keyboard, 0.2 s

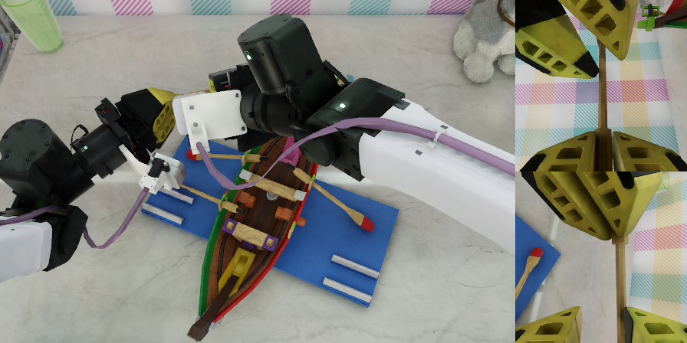R -63 489 364, -60 59 54, -14 -74 66, 27. L -132 490 363, 74 -2 67, -1 100 5, 10. Camera 714, -2 89 46, 100 2 0

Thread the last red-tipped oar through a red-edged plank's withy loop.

R> a3 f3 w3 L> a1 w1 x10
